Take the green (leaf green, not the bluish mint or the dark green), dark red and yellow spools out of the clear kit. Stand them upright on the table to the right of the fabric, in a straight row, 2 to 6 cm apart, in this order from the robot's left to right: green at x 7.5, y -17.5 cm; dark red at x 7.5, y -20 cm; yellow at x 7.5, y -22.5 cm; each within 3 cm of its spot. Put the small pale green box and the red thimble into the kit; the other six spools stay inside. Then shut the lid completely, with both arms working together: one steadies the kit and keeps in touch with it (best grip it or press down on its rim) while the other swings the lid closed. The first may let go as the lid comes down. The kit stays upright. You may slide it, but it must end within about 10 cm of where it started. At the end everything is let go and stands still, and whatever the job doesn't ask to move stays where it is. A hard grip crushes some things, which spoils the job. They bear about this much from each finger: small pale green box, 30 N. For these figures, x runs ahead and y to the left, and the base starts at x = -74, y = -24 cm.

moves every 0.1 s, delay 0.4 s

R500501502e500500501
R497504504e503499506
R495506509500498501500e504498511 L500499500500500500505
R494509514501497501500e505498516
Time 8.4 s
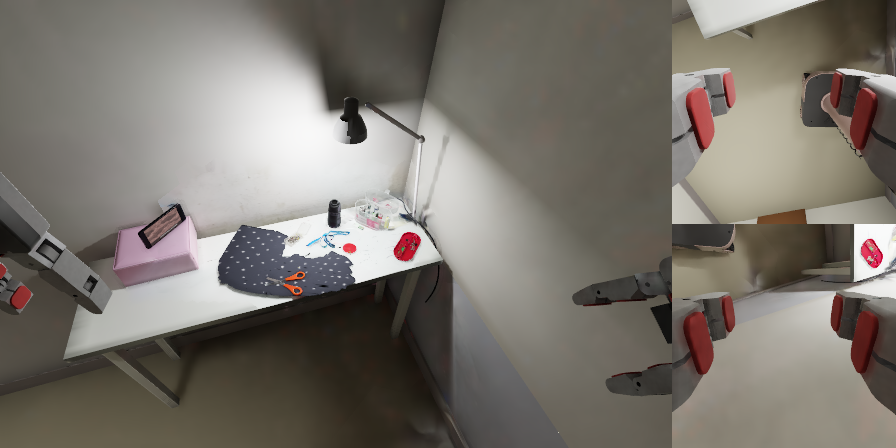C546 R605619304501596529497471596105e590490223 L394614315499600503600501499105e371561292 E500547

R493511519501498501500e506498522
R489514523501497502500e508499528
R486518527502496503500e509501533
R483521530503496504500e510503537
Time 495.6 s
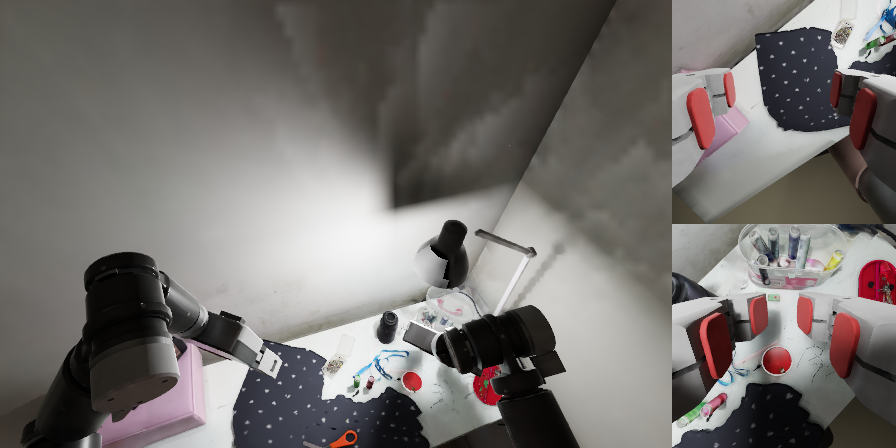C546 R563701335520590539587501451033e571619243 L456668315507598521593501463105e421613269 E500547

hold
hold
hold
hold
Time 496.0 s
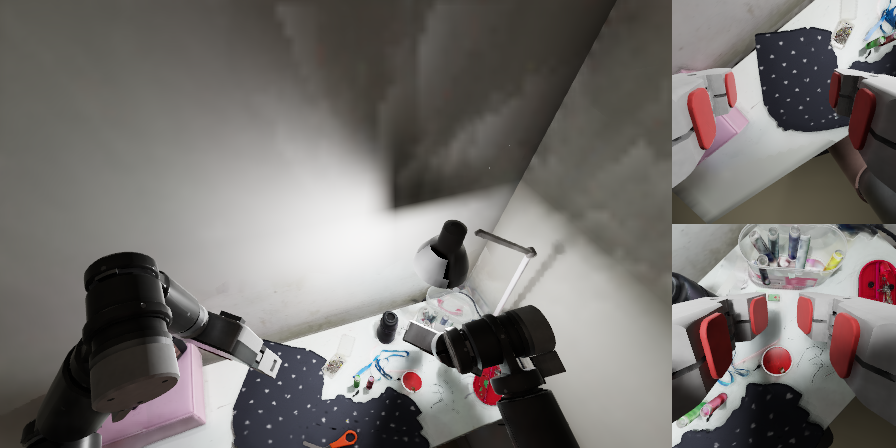C546 R563701335520590539587501451033e571619243 L456668315507598521593501463104e421613269 E500547

hold
hold
hold
hold
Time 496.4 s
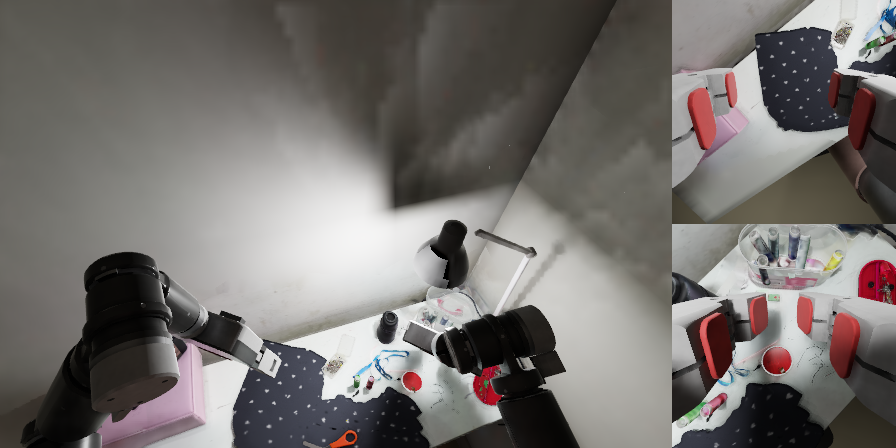C546 R563701335520590539587501451033e571619243 L456668315507598521593501463105e421613269 E500547

hold
hold
hold
hold
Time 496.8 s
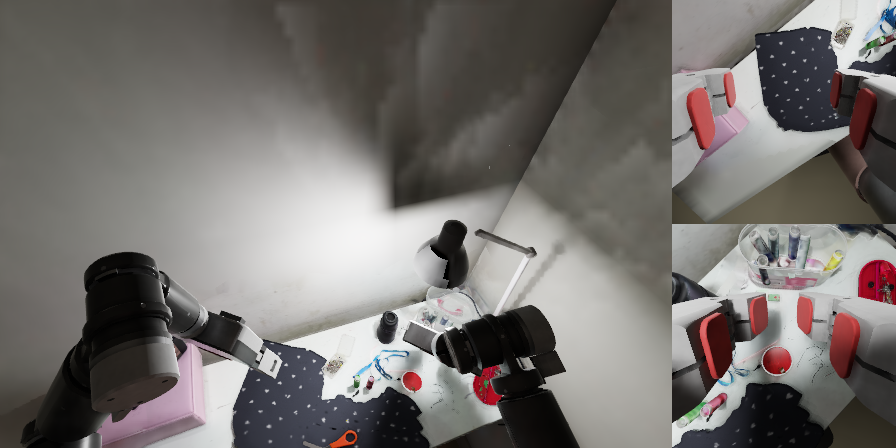C546 R563701335520590539587501451033e571619243 L456668315507598521593501463105e421613269 E500547

hold
hold
hold
hold
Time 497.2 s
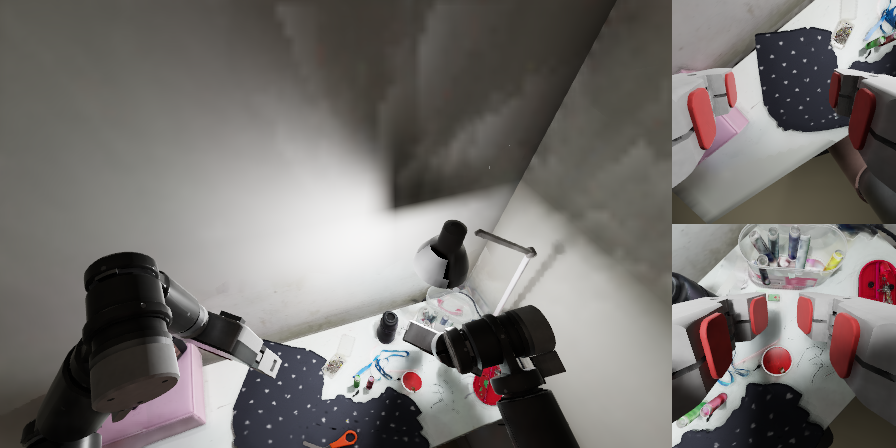C546 R563701335520590539587501451033e571619243 L456668315507598521593501463104e421613269 E500547

hold
hold
hold
hold
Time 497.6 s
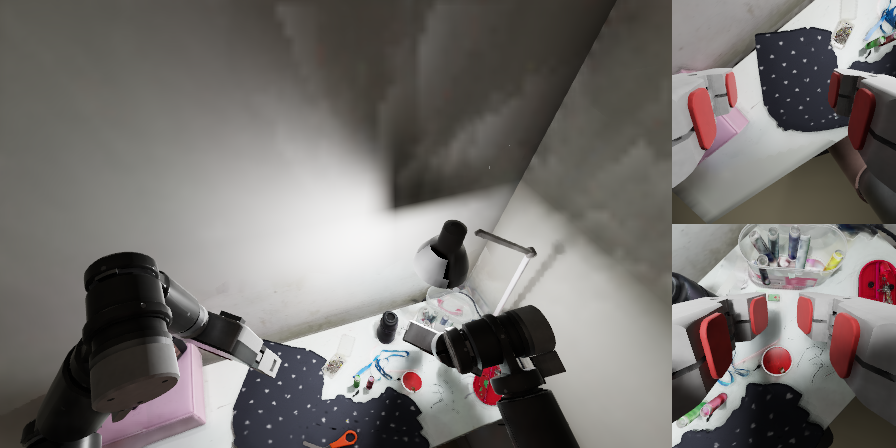C546 R563701335520590539587501451033e571619243 L456668315507598521593501463105e421613269 E500547

hold
hold
hold
hold
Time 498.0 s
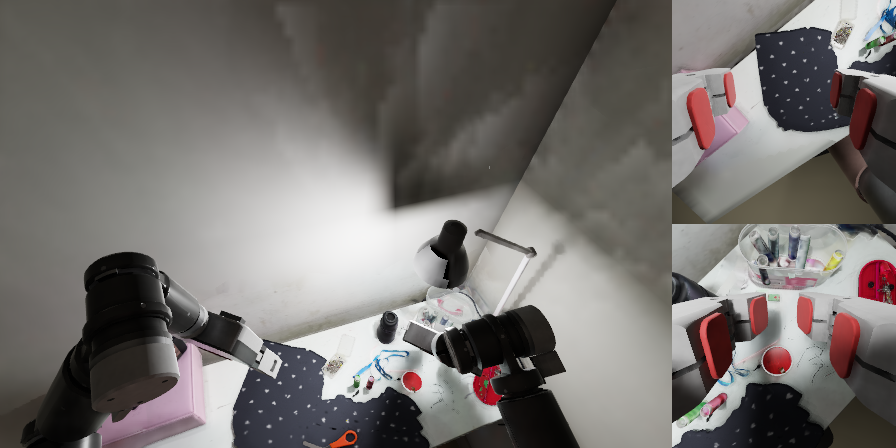C546 R563701335520590539587501451033e571619243 L456668315507598521593501463105e421613269 E500547

hold
hold
hold
hold
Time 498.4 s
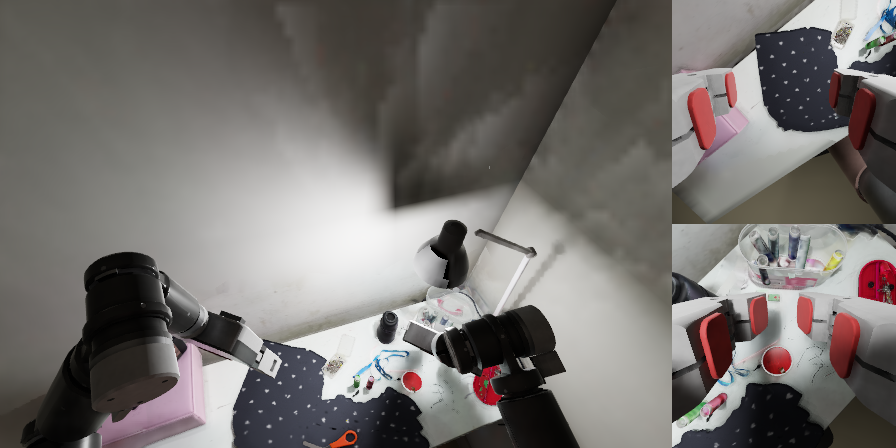C546 R563701335520590539587501451033e571619243 L456668315507598521593501463104e421613269 E500547

hold
hold
hold
hold
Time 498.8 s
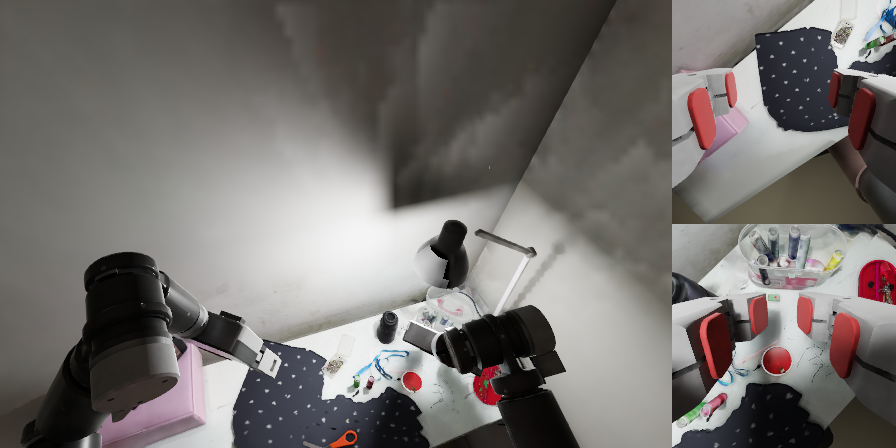C546 R563701335520590539587501451033e571619243 L456668315507598521593501463105e421613269 E500547

hold
hold
hold
hold
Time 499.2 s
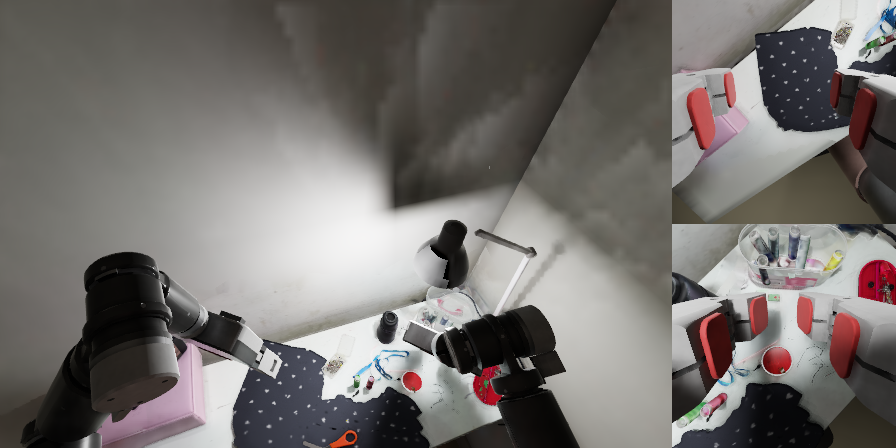C546 R563701335520590539587501451033e571619243 L456668315507598521593501463105e421613269 E500547

hold
hold
hold
hold
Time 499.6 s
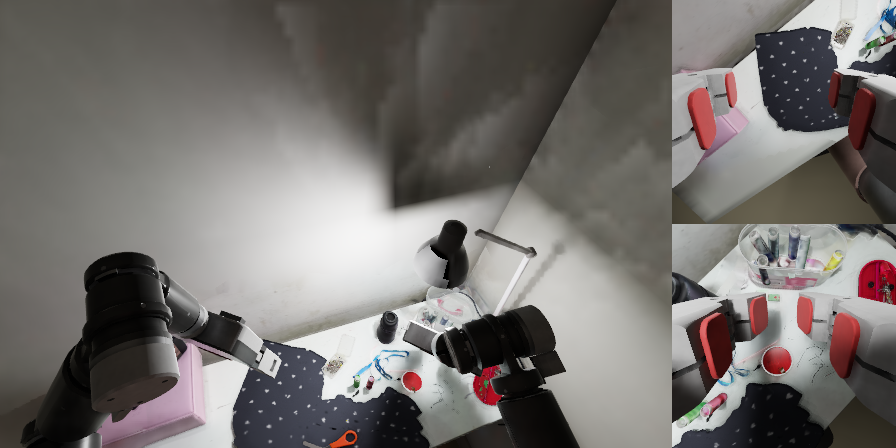C546 R563701335520590539587501451033e571619243 L456668315507598521593501463104e421613269 E500547

hold
hold
hold
hold
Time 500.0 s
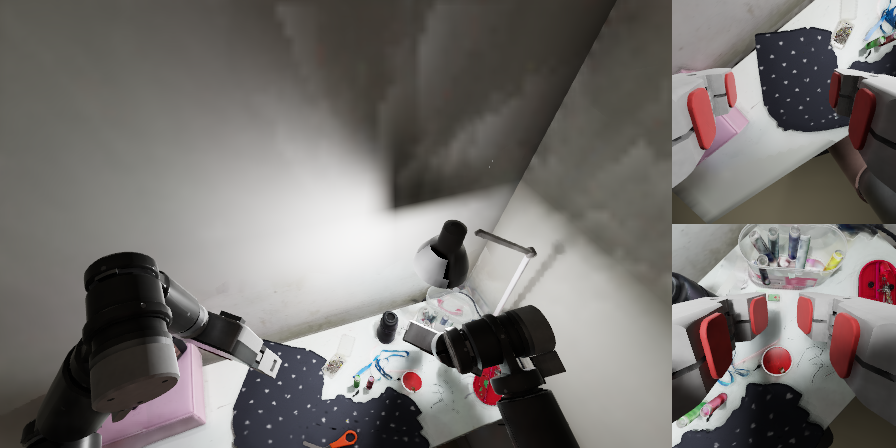C546 R563701335520590539587501451033e571619243 L456668315507598521593501463105e421613269 E500547

hold
hold
hold
hold
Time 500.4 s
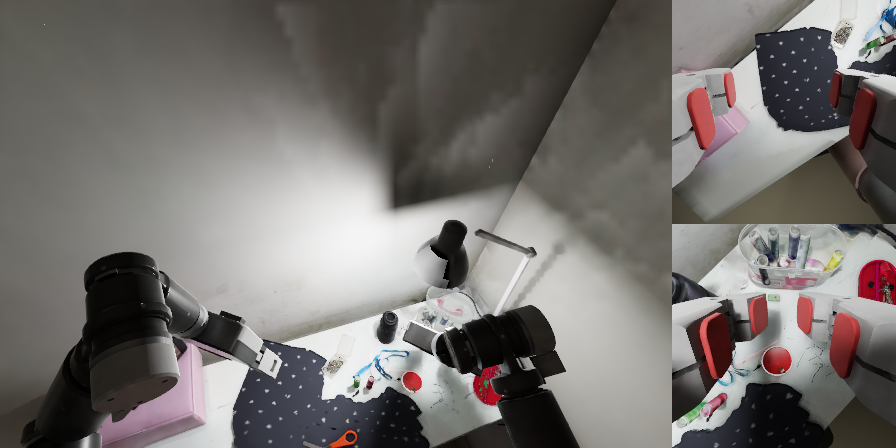C546 R563701335520590539587501451033e571619243 L456668315507598521593501463105e421613269 E500547

hold
hold
hold
hold
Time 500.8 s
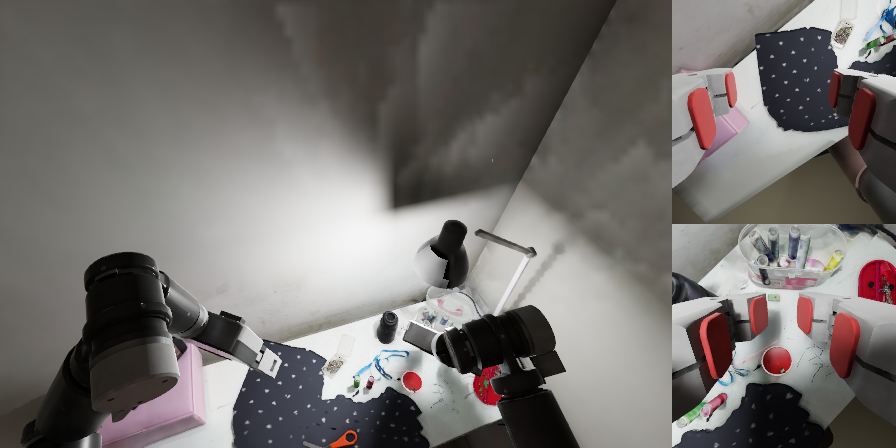C546 R563701335520590539587501451033e571619243 L456668315507598521593501463104e421613269 E500547

hold
hold
hold
hold
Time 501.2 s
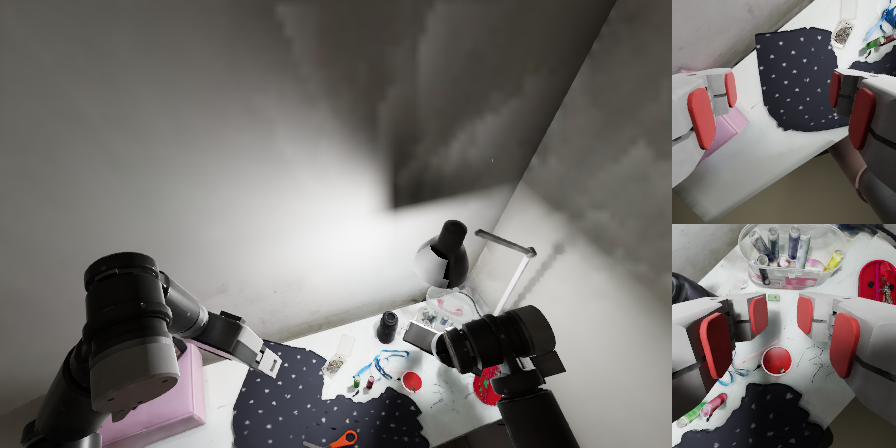C546 R563701335520590539587501451033e571619243 L456668315507598521593501463105e421613269 E500547

hold
hold
hold
hold
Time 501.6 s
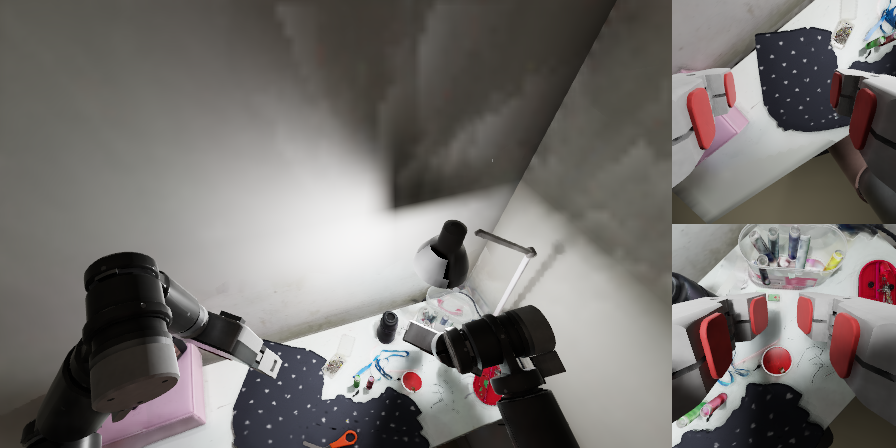C546 R563701335520590539587501451033e571619243 L456668315507598521593501463105e421613269 E500547

hold
hold
R500504503500500500506
R500509506500500500506
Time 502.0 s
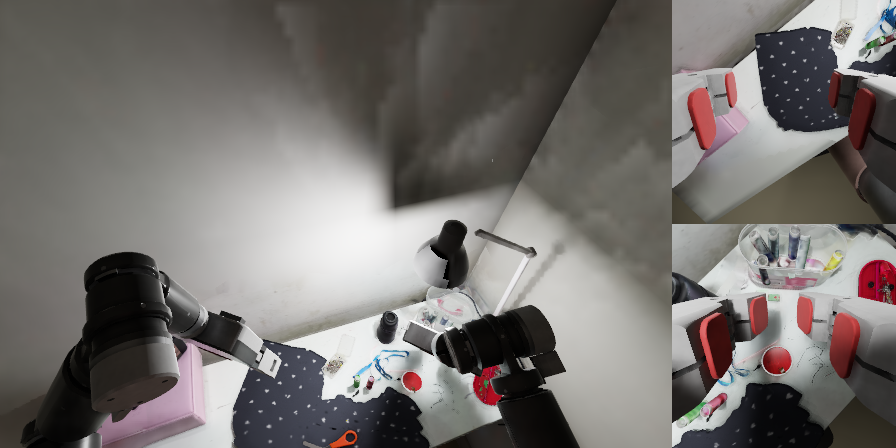C546 R563701335520590539587501451033e571619243 L456668315507598521593501463105e421613269 E500547

R500511507
R500511507
R501511507
R500511506
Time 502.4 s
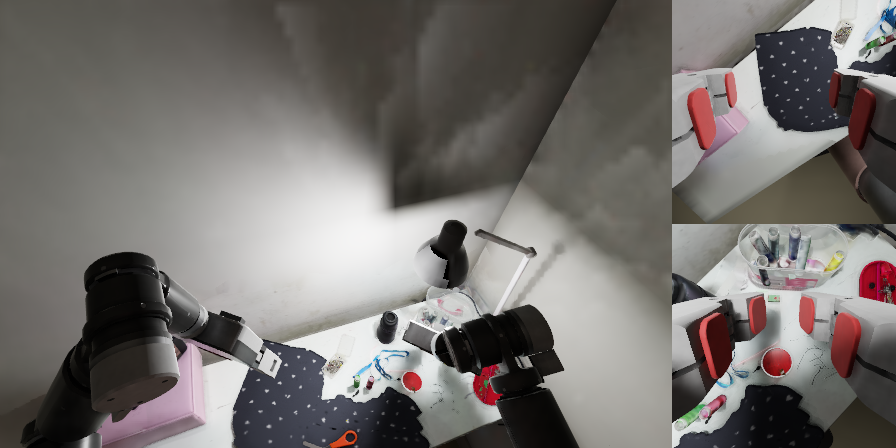C546 R563702336521590539587501451038e571619243 L456668315507598521593501463105e421613269 E500547

R500511506
R500511507500501500500
R500510507
R500509506
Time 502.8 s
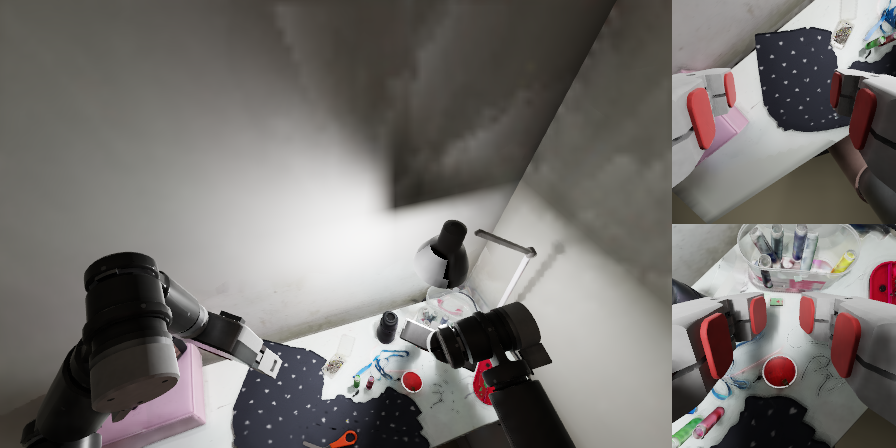C546 R563707339521590539587501452039e571619246 L456668315507598521593501463105e421613269 E500547

R501508505
R501507504
R500506504
R501505504
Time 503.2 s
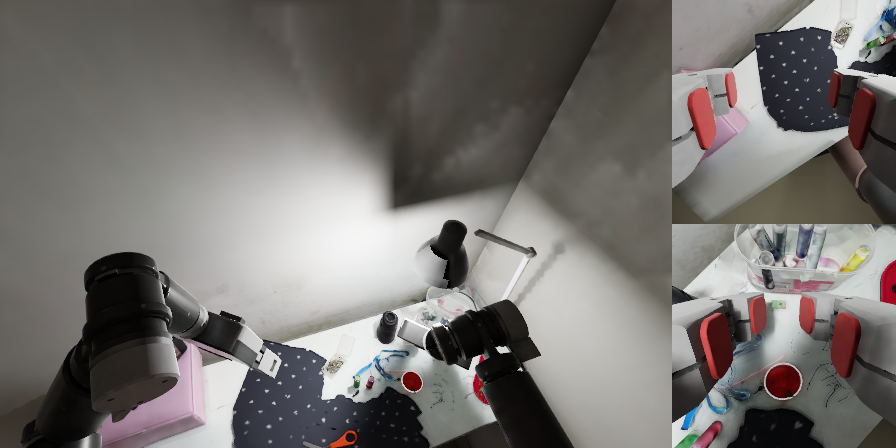C546 R563712342521590539587501451039e571618248 L456668315507598521593501463104e421613269 E500547

R502505504
R502505503
R501504503
R501503503
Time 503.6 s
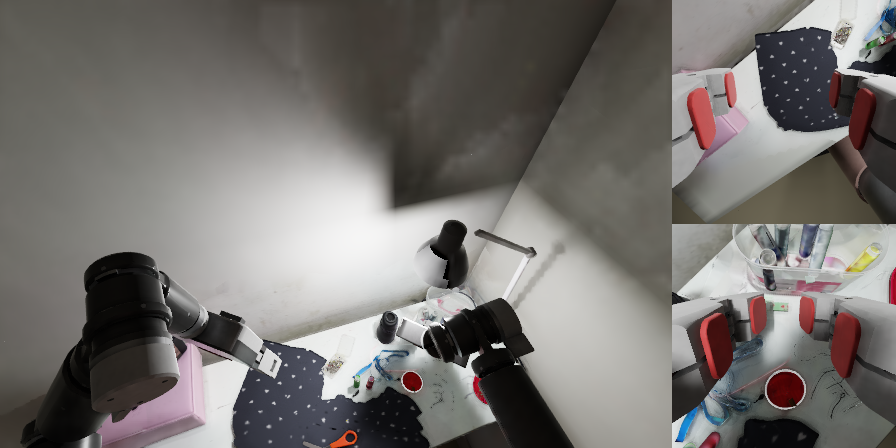C546 R563715344521590539587501451039e571617250 L456668315507598521593501463105e421613269 E500547

R501503503
R501503502
R501503502
R501503501
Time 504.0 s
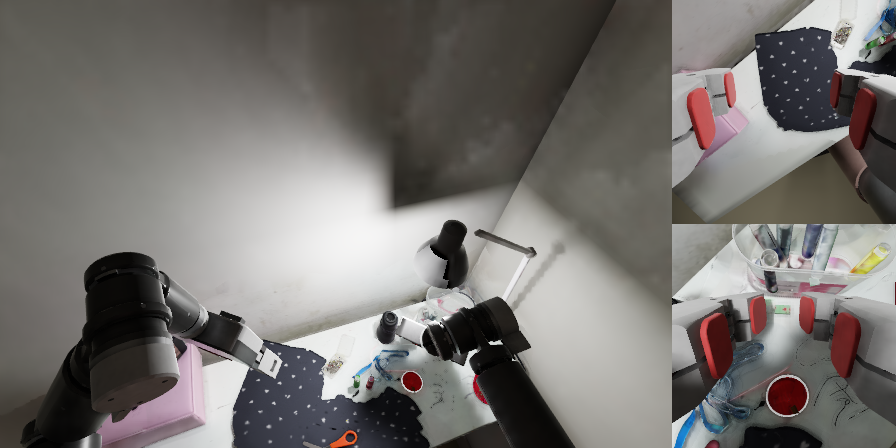C546 R564717346521590539587501451039e571617252 L456668315507598521593501463105e421613269 E500547

R501502501
R500502502
R500501502
R501501501
